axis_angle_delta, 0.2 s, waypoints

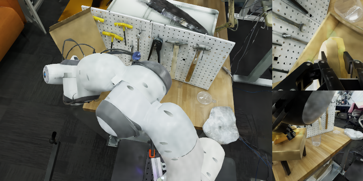R 469 425 229, 59 -53 -61, -76 -9 -65, 33. Camera -130 162 1086, 51 9 -85, 18 -98 0

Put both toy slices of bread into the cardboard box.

position: -1.5 0.9 -3.8; rotation: 0.02 1.00 0.10 10.2; gripper: 6.2
